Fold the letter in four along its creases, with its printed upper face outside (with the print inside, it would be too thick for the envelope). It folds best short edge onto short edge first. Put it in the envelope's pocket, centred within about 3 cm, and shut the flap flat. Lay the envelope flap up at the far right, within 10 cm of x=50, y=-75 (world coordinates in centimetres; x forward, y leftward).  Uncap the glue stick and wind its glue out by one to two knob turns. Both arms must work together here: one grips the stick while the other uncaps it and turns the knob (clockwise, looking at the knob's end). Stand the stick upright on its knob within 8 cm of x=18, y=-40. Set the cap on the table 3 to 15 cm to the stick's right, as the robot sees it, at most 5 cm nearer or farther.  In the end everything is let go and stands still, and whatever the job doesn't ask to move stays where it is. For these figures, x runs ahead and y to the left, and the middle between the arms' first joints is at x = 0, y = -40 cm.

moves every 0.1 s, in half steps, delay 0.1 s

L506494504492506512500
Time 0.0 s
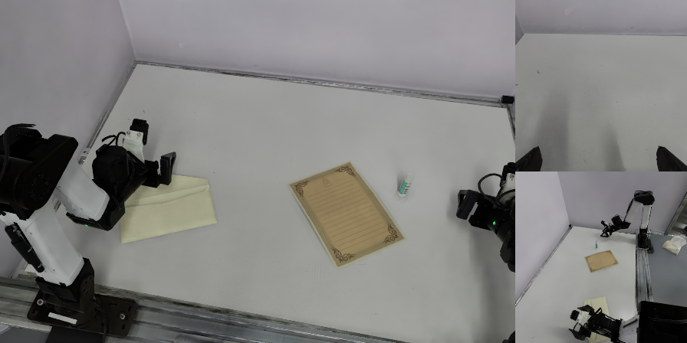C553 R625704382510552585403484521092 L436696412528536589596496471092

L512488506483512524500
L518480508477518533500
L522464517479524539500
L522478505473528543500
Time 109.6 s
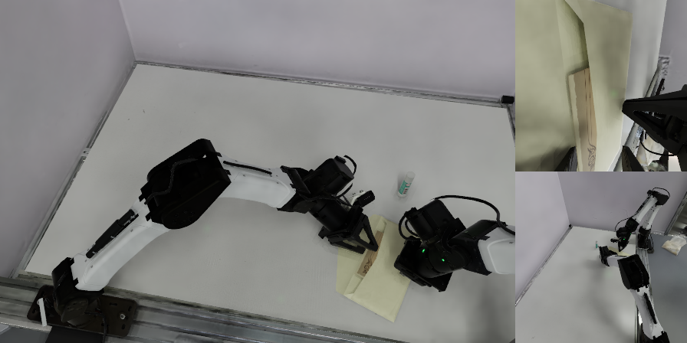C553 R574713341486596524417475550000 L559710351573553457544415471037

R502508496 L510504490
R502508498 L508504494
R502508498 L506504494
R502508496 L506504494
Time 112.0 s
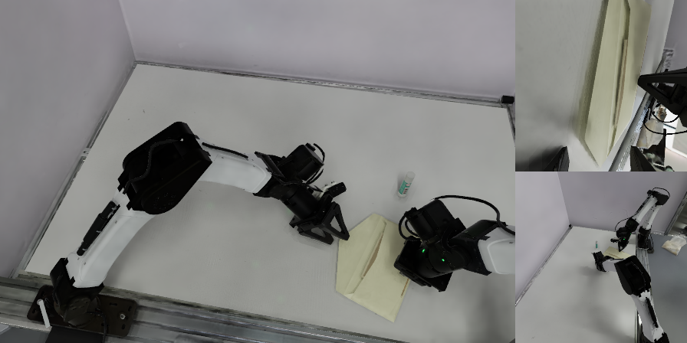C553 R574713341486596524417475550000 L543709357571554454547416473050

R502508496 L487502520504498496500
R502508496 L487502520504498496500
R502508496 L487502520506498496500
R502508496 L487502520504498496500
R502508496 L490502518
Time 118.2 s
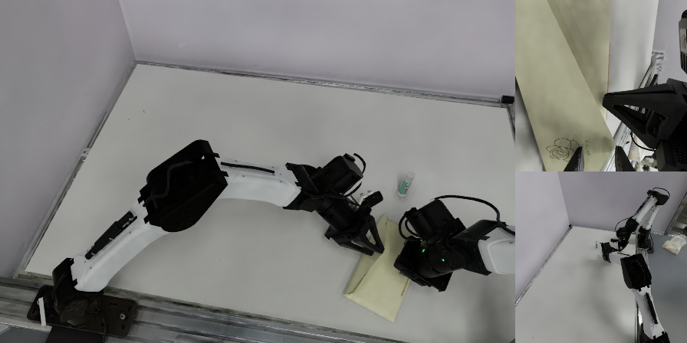C553 R574713341486596524417475550000 L561707347571554455547416472026

R502508496 L526520497504496498492
R502508496 L526514497504496496495
R502508496 L524512497504496496500
R502508496 L524512497
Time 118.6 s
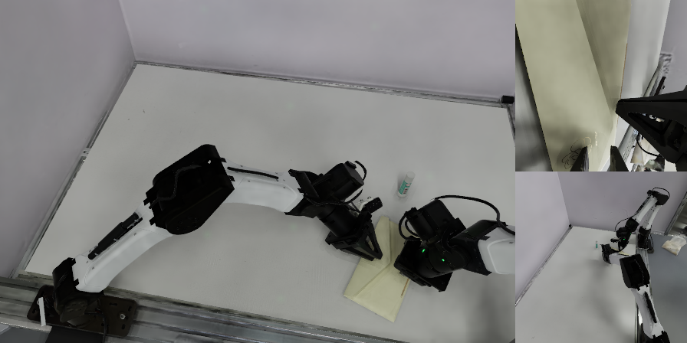C553 R574713341486596524417475550000 L562710347571554455547416473018

R502508496 L522514495
R502508496 L522514495
R502508496 L520514495
R502508496 L518514494
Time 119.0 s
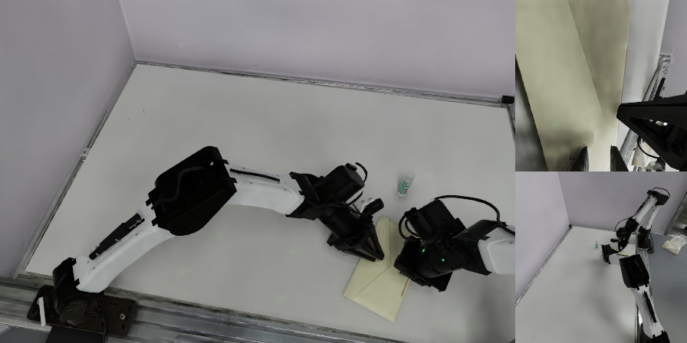C553 R574713341486596524417475550000 L563710347572553455545415472018

R502508496 L516516494
R502508496 L514516494
R502508496 L512516494
R502508496 L510516494
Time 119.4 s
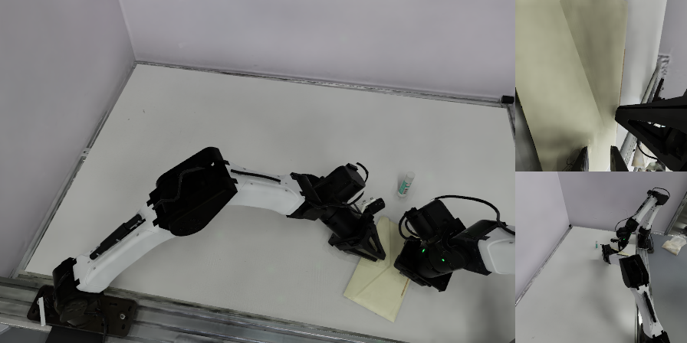C553 R574713341486596524417475550000 L564710347572553455545415472018

R502508496 L508516494
R504508496 L504516496
R502508496 L500514498
R504508496 L496514500
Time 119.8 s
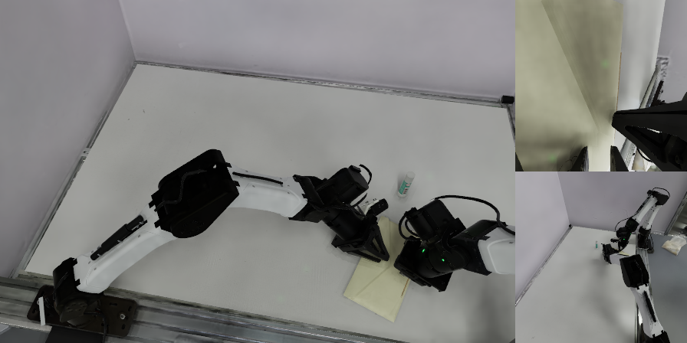C553 R574713341486596524417475550000 L566710346573553457544415472018

R502508496 L494514500
R504508496 L494514500
R504508496 L494514500
R502508496 L492514498
R502508496 L494512498
R504508496 L494512498
R504508496 L494512498
R506468494 L466488515
R510430492 L439464532
R514424492 L423444542
R510426498 L415422546
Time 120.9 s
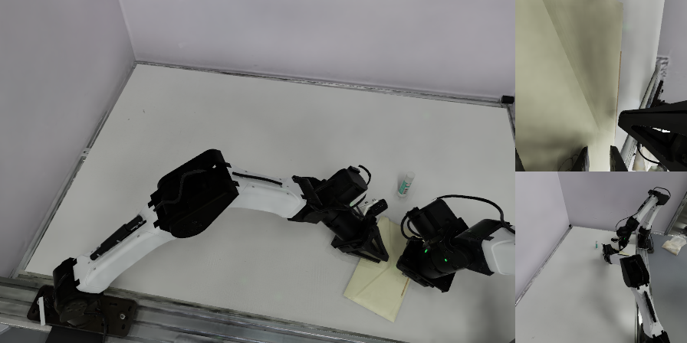C553 R574708340485596525417474550000 L562710346572554457546416472018

R510454492 L427408552
R512474488494498496500 L434388554514506484500
R508472498 L443368552529512469500
R502468508 L465368537529514463500
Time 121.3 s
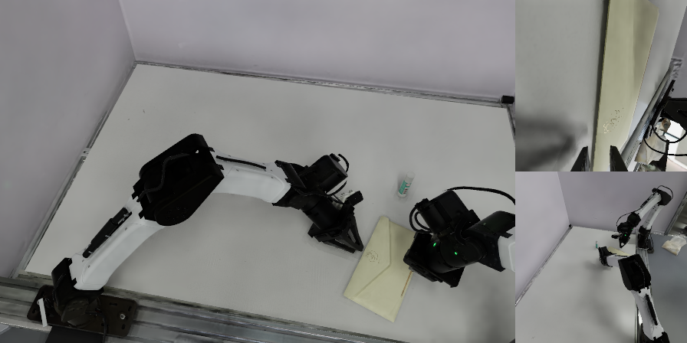C553 R576704339486596523417476550000 L551710353568560458554420474018

R495458526508490512514 L473362541537516455505
R491452538513480522507 L473368545543518453505
R490446556521472529509 L459378549551520451506
R482440572529466533500 L456374557557520448500
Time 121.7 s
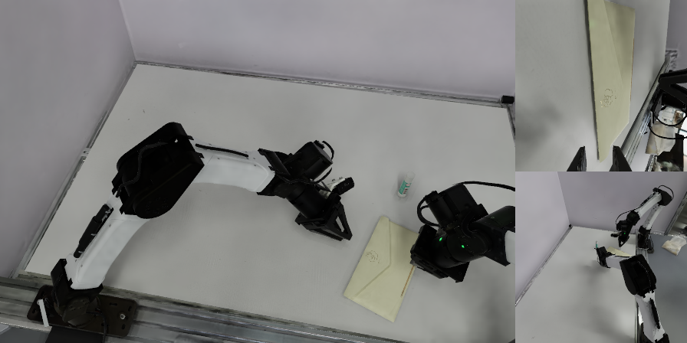C553 R578701342480595524417471547007 L543703357570560462546421459023

R478440583537460535507 L456370559564520444500
R478440587543458533505 L458372557566518444500
R482446588545458531508 L457378553569518446505
R484446588549458529506 L457384553569518448505
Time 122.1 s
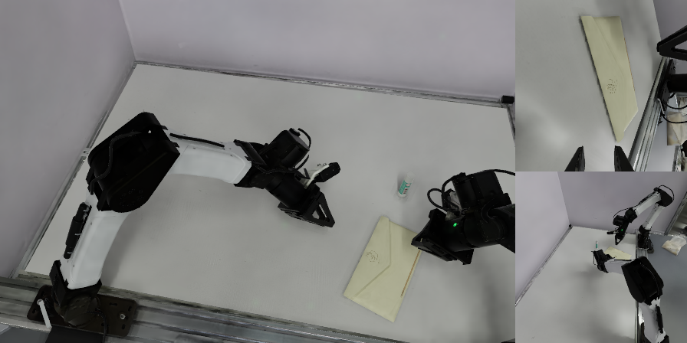C553 R578697350465589531417456533014 L535698362575558468534425443025

R488448588553458525508 L455390551571518450506
R492448586557458524505 L453394549573518450500
R496450582561460520508 L449402545573516452500
R500454578562460518506 L449404541575516454500
